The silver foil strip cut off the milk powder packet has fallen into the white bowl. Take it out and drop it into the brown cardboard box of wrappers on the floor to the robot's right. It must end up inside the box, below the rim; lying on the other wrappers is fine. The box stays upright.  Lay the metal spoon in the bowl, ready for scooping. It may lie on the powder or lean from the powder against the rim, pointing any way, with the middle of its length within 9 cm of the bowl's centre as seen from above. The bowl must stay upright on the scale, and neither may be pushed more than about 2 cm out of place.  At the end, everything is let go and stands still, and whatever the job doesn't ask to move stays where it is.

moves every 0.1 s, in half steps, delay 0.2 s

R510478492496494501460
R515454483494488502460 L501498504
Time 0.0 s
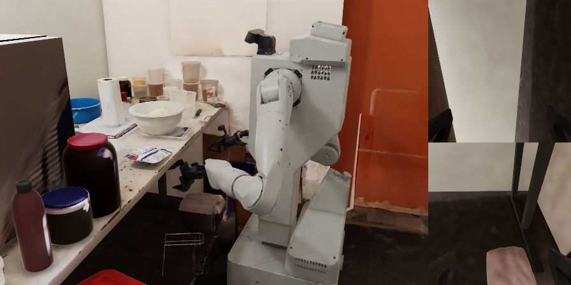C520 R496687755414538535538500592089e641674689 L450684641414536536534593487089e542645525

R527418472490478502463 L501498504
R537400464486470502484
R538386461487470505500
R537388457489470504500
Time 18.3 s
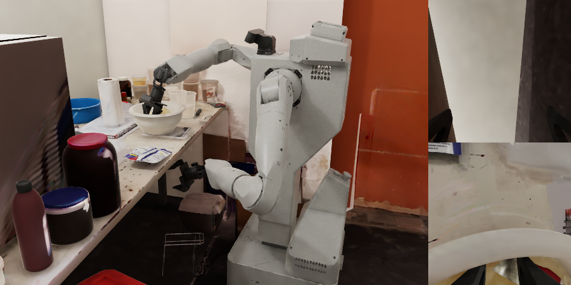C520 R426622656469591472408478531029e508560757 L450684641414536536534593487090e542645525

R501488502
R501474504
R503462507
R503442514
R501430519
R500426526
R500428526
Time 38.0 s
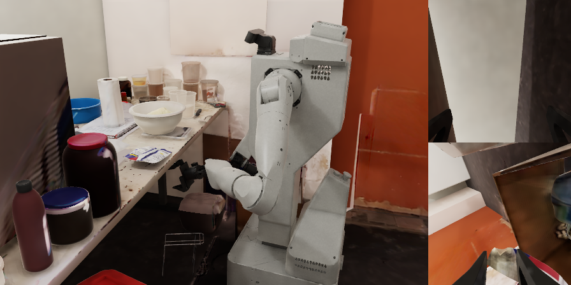C520 R581736743586546479466584543028e598634796 L450684641414536536534593487090e542645525

R505504502
R503502501
R503502501500500500507
R503502501
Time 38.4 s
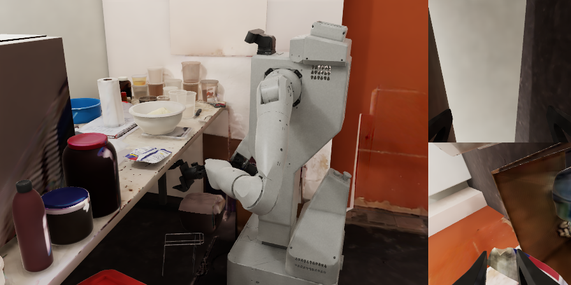C520 R582737744587545479467584544028e598634796 L450684641414536536534593487090e542645525

hold
hold
hold
hold
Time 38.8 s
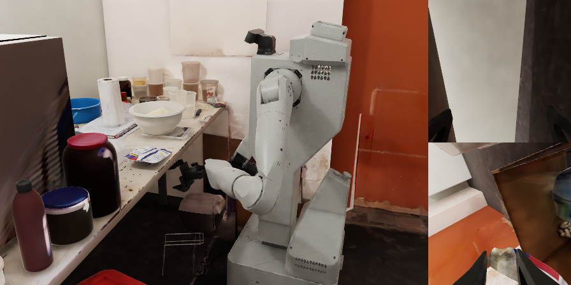C520 R582737744587545479468584544028e598634796 L450684641414536536534593487090e542645525

hold
R500500500500500500526
R502500499500500500526
R500500500500500500516
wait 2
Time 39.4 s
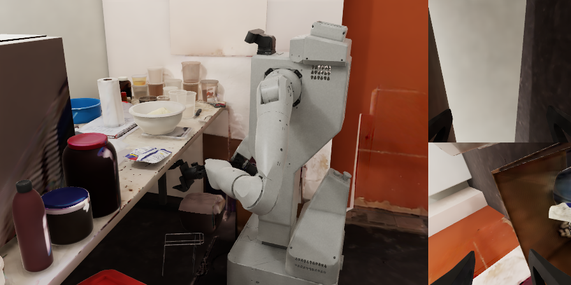C520 R583737744587545479468584544052e598634796 L450684641414536536534593487090e542645525

hold
hold
R488488487495498504500
R478476477492494507500
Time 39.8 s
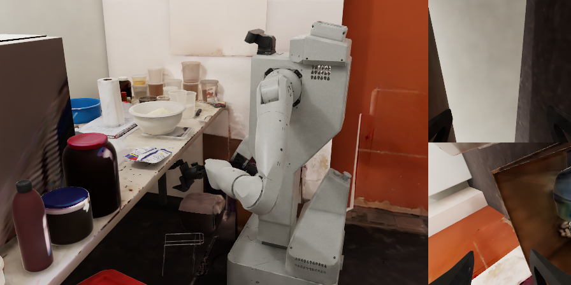C520 R583737744587545479468584544053e598634796 L450684641414536536534593487090e542645525

R461454456484490513500
R445440443479486517500
R436432437477484518500
R437434439477484518500
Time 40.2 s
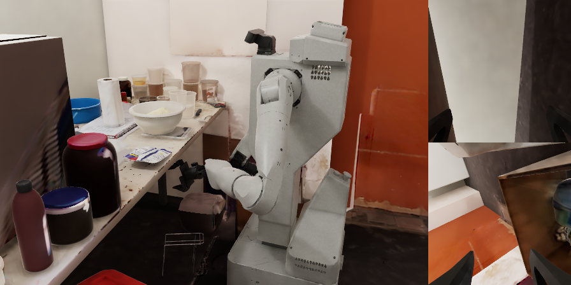C520 R581733740586547480463584539053e598633796 L450684641414536536534593487090e542645525

R461462462487490512500
R485486484495496504500
hold
R504502500
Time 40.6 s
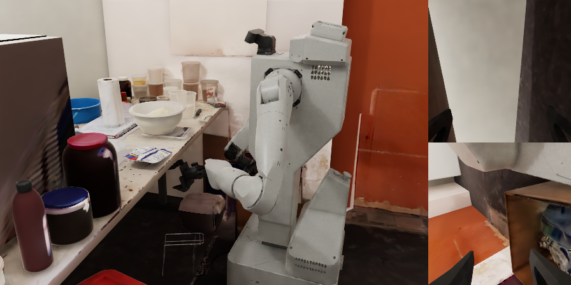C520 R569721729582554480450584523053e593632797 L450684641414536536534593487090e542645525

hold
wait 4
L522502489504502500460
L543504478509506501460
L570510476512508493464
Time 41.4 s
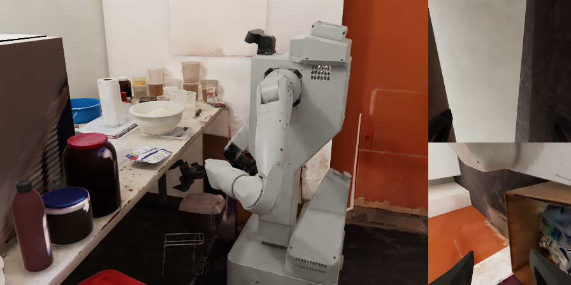C520 R569721729582554481450584523053e593632797 L450683641414535536533594487082e543645524

L581512476513510488485e569462463
L582500478513512490500e572458465
L562500484510508494500e556468473
L571490495513510484500e539456469
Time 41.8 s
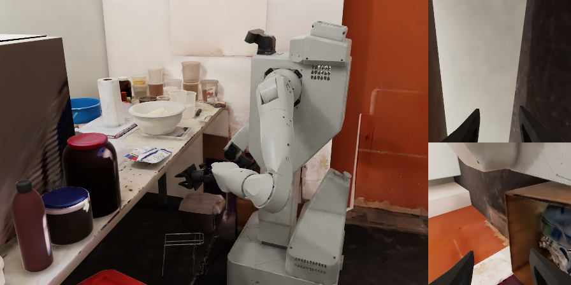C520 R569721729582554481451584523053e593632797 L460684637416535542535593493037e551639519

L579482503516512474500
L561476508513510478500
L552470516509510475500
L550458527513510467500
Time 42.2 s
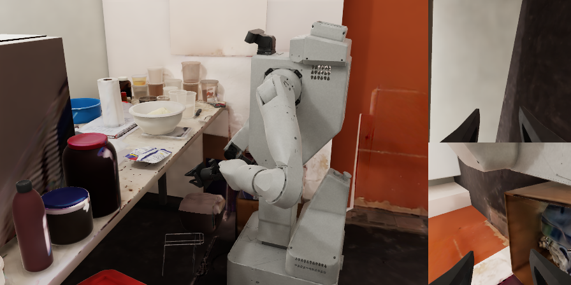C520 R569721729582554481450584523053e593632797 L472680637423539551545589500037e558632514

L543446537512512465500e465468484
L539446543512512465500e458478491
L530448542510512466500
L520442539508510467500
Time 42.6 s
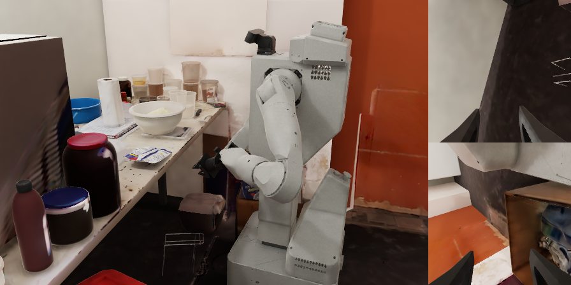C520 R569721729582554481451584523053e593632797 L482673642438551559566575504037e556626511

L521444541508510467500
L519442542510508466500
L515444542510508466500
L515442542511508468500
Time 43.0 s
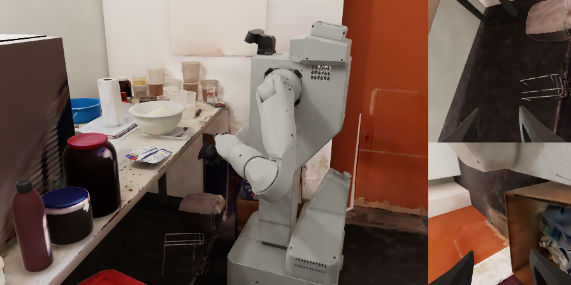C520 R569721729582554481451584523053e593632797 L488663650459562567584554502037e548628512

L515442542512508465500
L516442541512508465500
L517442543512508465500
L517442543511508463500
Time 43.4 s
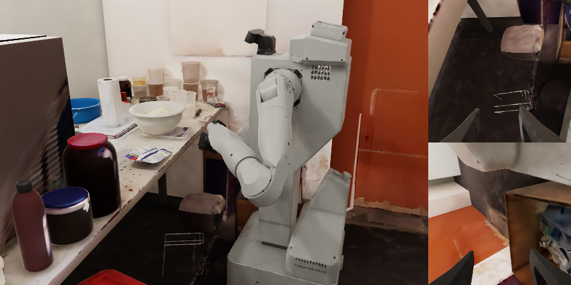C520 R569721729582554481451584523053e593632797 L492654657479566572595531499037e541635518

L516440545510508461500e438540551
L516440545512508461500e435536552
L521436547511510457500e417510540
L519434548513510456500e402484529
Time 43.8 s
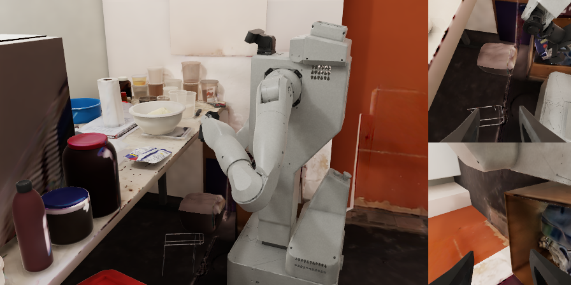C520 R569721729582554481451584523053e593632797 L496646664496564577599510496037e534643525

L522430549512510454500e393468524
L523428551511512452500e389460525
L523420558510512451500e386464537
L529412566511514446500e380468550
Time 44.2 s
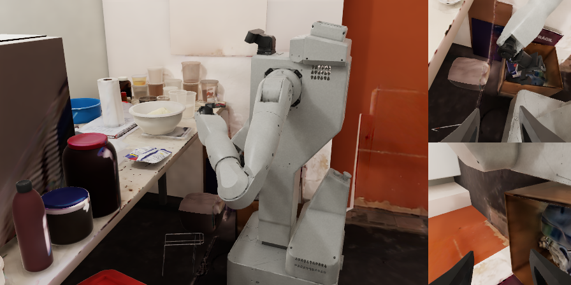C520 R569721729582554481451584523053e593632797 L502637671516557581598486490037e523644530

L533398588511516448500e365480582
L540384609510518449500e349484612
L534400594509516458500e363474594
L532404606506516476500e350466614
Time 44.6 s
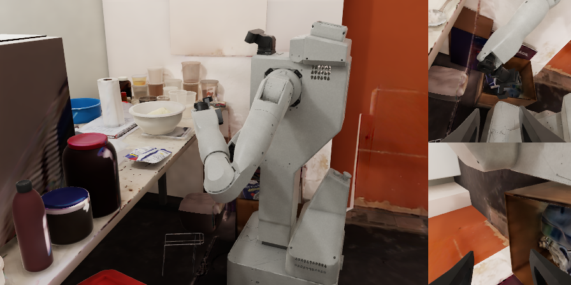C520 R569721729582554481451584523053e593632797 L505628679532548582593466484037e510640535

L531408619501516493500e335454631
L525418615499514503500e337444630
L520432615496512521500e332424630
L513446613492510538500e331404631
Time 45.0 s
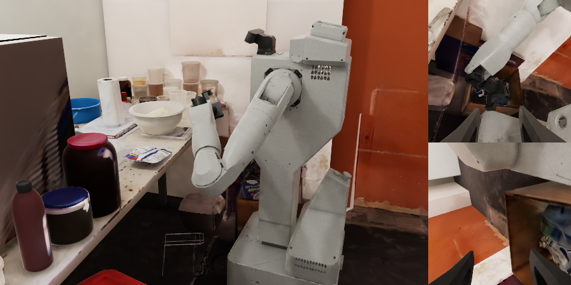C520 R569721729582554481451584523053e593632797 L507622687538543582589460480037e499639542

L507460614487508553500e326382630
L498474613485506564500e323360634
L486488622479508575500e318336647
L477500630475508583500e312308660
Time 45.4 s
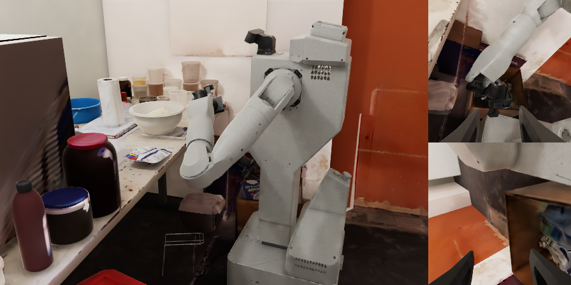C520 R569721729582554481451584523053e593632797 L508618694537546580591465478037e489635550

L463514640470510585500e312282675
L450528649464512588500e312256688
L451528636467510580500e329254670
L442536640464512581500e339250679
